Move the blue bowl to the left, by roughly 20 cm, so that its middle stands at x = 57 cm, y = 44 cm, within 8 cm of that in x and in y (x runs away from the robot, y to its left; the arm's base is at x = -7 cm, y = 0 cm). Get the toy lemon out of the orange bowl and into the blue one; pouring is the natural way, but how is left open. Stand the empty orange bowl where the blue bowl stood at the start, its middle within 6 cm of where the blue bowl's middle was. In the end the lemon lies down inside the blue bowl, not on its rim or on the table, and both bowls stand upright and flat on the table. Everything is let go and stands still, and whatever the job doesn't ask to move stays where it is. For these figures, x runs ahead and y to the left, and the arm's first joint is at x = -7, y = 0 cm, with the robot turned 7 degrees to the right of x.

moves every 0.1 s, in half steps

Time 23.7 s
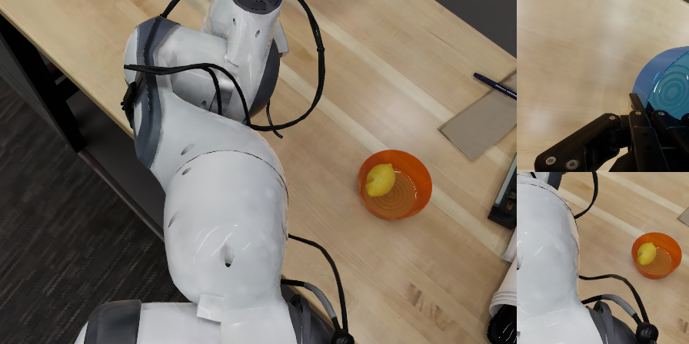C567 R480737389474596515414471541004e494637266

R496580530493500495497
R508558522495502493497
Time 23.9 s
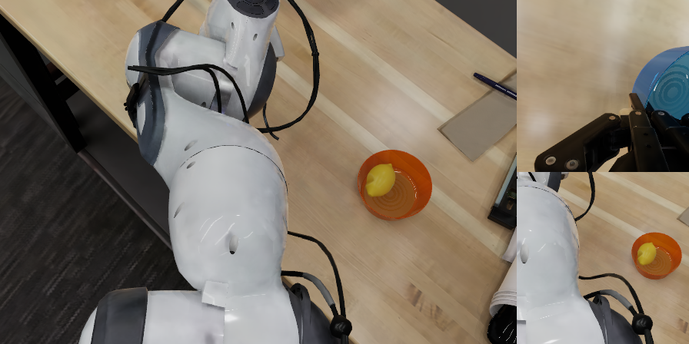C567 R479743390474596513414471542004e495641268

R511540518497502493497
R509522516498502491497
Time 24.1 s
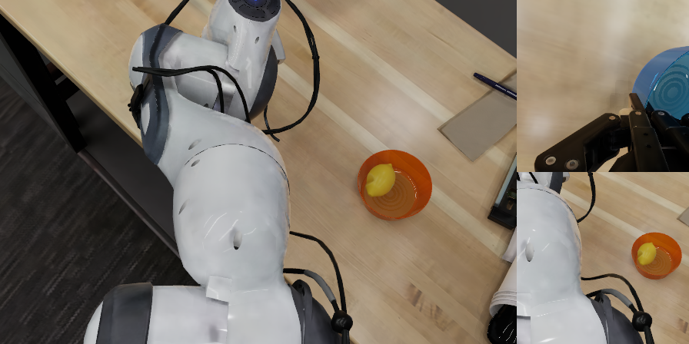C567 R479745391473596513414470542004e495642270

R508514514498502491497
R506510511498502491527
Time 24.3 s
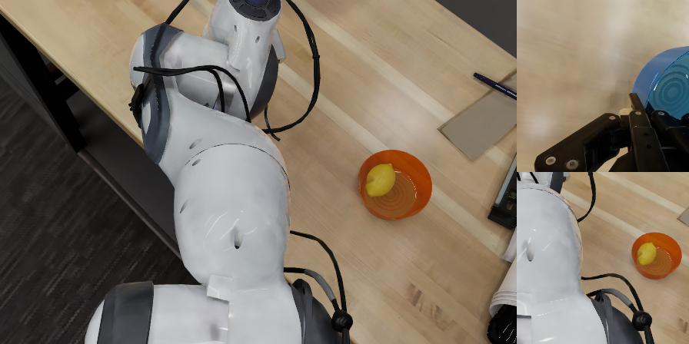C567 R480745391473596513414470542005e495643270

R506512509498502491527
R507514507498502491524
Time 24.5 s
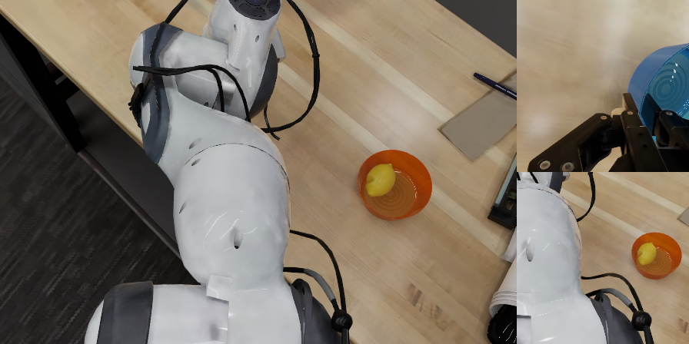C567 R480745391474596513414471542019e495643270

R507514505498502491516
R505514505497500493507
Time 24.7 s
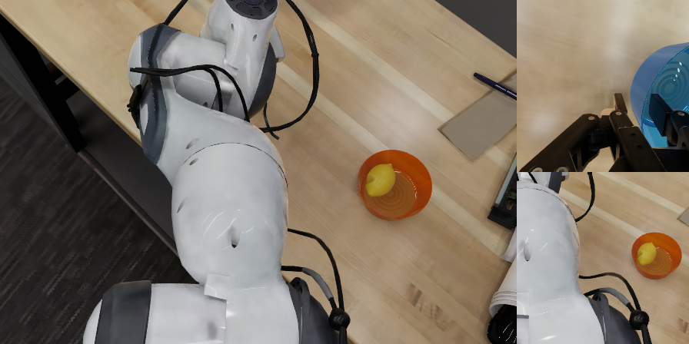C567 R480746392476596513414472542031e494643270

R503510505
R502506502
